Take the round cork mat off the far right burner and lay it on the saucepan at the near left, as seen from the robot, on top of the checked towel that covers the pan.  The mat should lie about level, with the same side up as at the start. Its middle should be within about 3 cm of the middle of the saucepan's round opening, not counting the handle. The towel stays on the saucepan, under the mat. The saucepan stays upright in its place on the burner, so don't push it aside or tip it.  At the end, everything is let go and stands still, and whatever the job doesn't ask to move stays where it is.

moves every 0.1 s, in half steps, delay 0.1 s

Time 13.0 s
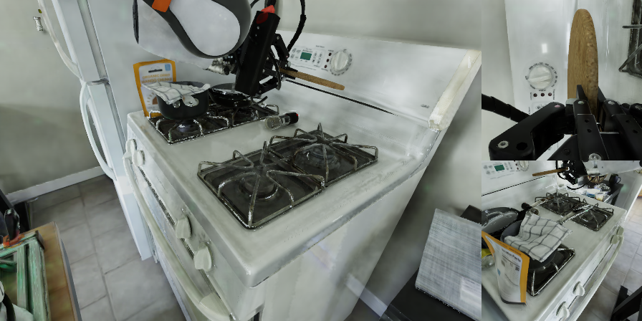C533 R527533397583531547472595486011e410458298

R395468516496484499490
R419478506496488499490
R419480506498488499490
R415482507496488499490
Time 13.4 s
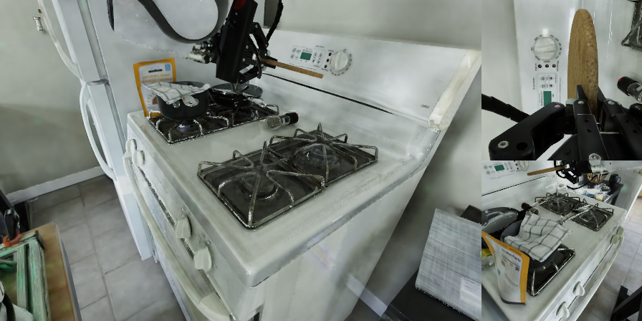C533 R514528402579530553474595484011e403456295

R402480514496486499490
R419484508498490499490
R417484506498490499490
R413488507498490501490
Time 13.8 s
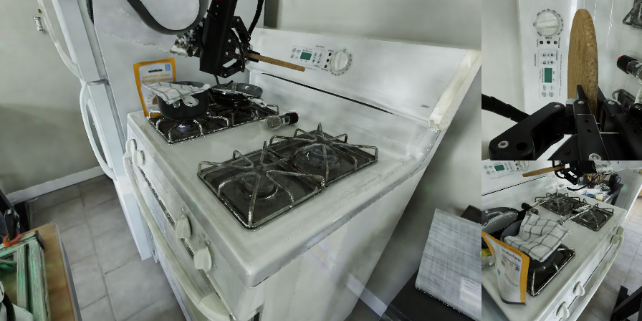C533 R504525407575530559476595482011e398455293

R402488512498488501490
R421490505498492501490
R419490506498492501490
R415492507496490501490
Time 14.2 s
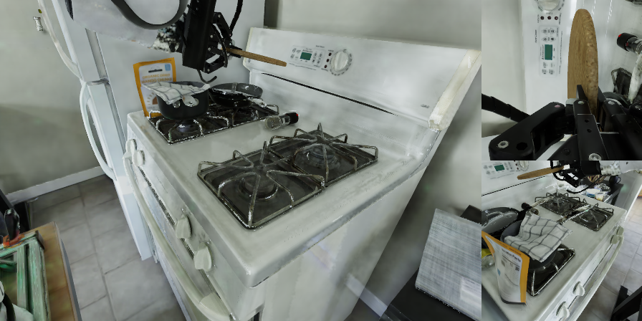C533 R494524411572530563477595481011e394455291

R404494514496488499490
R425496506496490499490
R422498505496490499490
R419500506496488499490
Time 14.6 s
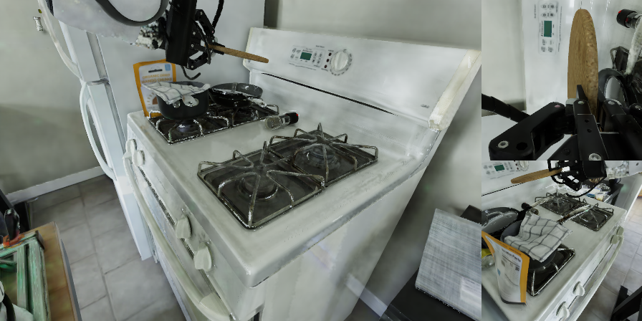C533 R483523415568530567477595480011e391455289

R406502513496486499490
R425500506498490499490
R423504507498488499490
R421508507498486501490
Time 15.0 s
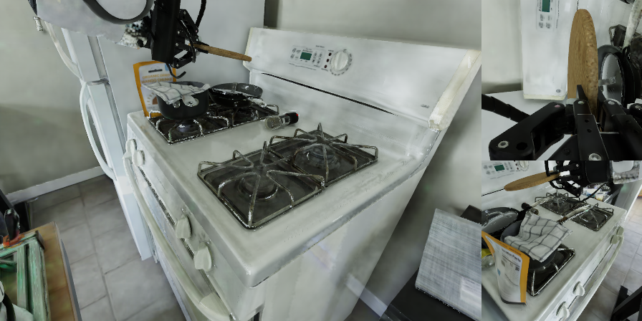C533 R472523419563531571479595477011e388455288

R408512513498484501490
R427510507498486501490
R427516507499488498490
R425524508499490498490
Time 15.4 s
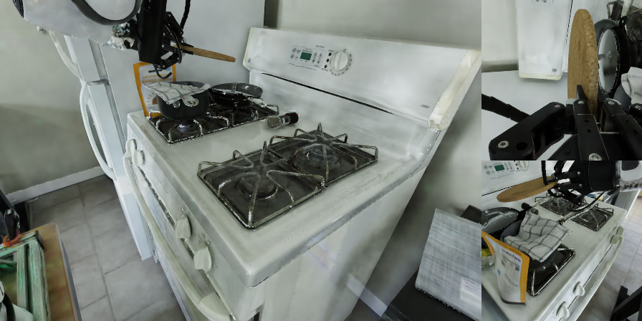C533 R461525423558531575480595475011e387455287

R424526509499490498490
R427538512501494498490
R430550511
R454542504
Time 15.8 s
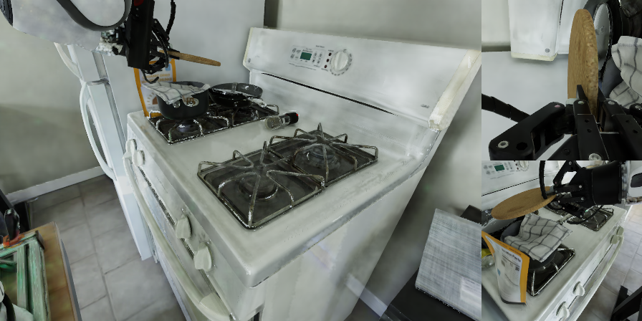C533 R450529427553532578482595473011e386455288

R467552501
R479556500
R487558497
R491558496
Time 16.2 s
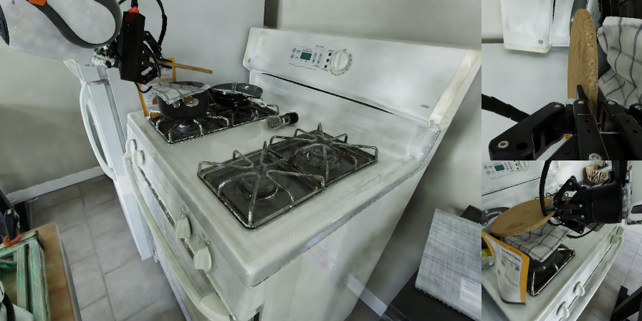C533 R444537428553532579483595474011e387455290

R495544495
R496530495
R497516497501502498517
R496508495501500498517
